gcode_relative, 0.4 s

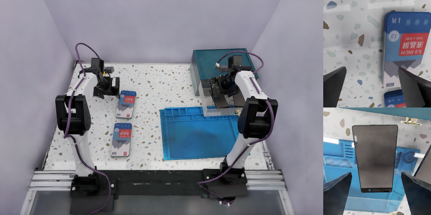R 394 -353 125, 34 5 -94, 14 -99 0, 85. L 465 244 73, 33 -19 -92, -16 -98 15, 86. Camera -158 30 957, 51 -6 -86, -8 -100 2

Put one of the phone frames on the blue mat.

T1 G91 G1 X-0.8 Y0.0 Z-6.3 A0.0 B0.0 C0.0 S86.4
